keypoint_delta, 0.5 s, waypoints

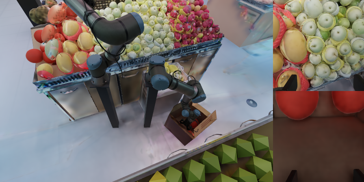R 581 1567 579, -29 93 -23, 64 1 -77, 87. L -381 422 1107, -1 88 47, 100 0 3, 88. Camera 1891, 0 80 59, 100 0 0

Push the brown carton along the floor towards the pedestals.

R494501497502500499491499502
